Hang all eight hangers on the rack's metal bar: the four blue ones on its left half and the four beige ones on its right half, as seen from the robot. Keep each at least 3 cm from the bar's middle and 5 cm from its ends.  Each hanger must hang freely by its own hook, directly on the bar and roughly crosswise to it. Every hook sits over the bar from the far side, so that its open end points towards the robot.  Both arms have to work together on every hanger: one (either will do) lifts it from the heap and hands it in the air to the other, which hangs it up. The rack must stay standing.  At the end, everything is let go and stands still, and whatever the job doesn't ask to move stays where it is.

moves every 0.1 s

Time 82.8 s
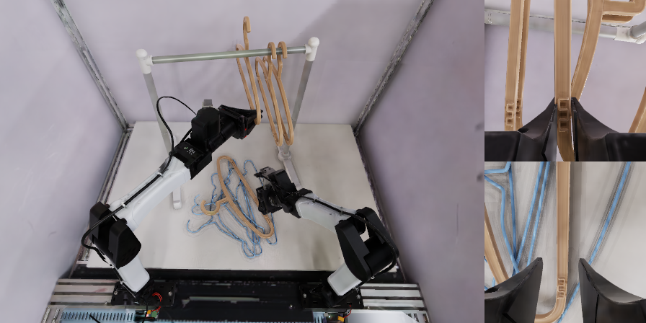C556 R524730355459580543585516550037 L515636388561508579498401512012

L499497500
L499498500
hold
hold
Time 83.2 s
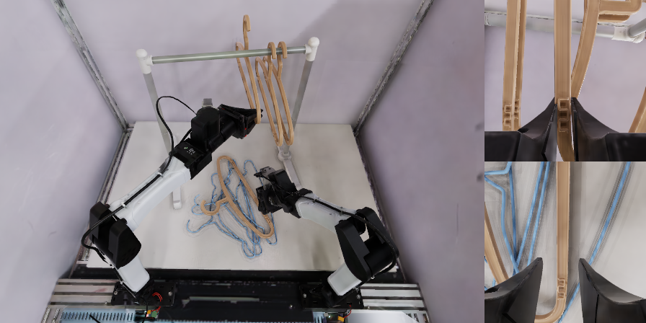C556 R523730355459580544585516549037 L515635388561507579498401511012

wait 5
R501502499
R501501499
R500503500 L500497500502500500490
R500504500 L501494500505500499490
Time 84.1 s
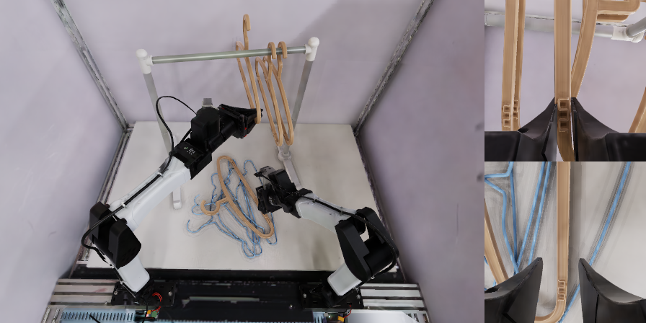C556 R523729356459580544585516550037 L515635388561506579498400509012

R498509503 L503496500506500499490
R496512505 L505501500507500500490
R494516507 L508511500506500501490
R492516509 L511522500505501503490
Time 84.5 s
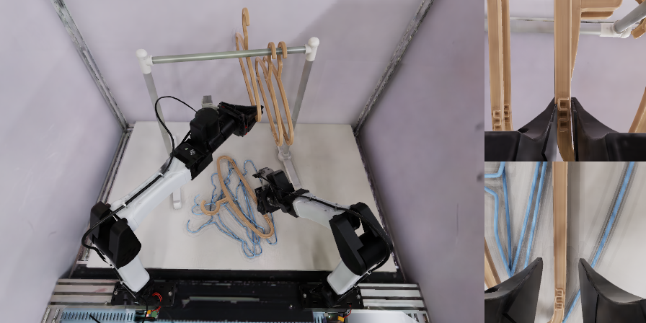C556 R523734357460581543586516549037 L516632388560499580496400502012

R491512510 L513526500504501503490
R491508511 L512528501503501503490
R492502511 L512529501
R492499510 L511530501
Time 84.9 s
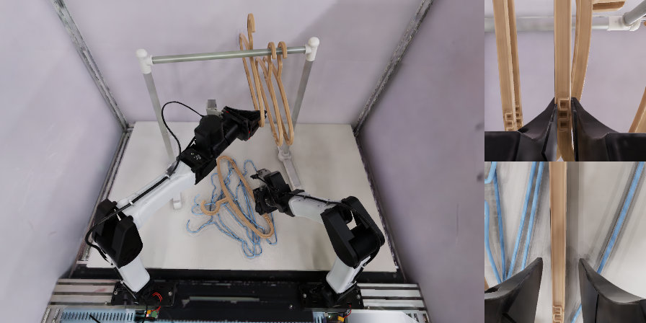C556 R521738358460581543586516549037 L519637388561496579498400497012

R494498507 L510529501500500502490
R496498505 L510530501
R497498504 L509530499
R498498503 L508531498
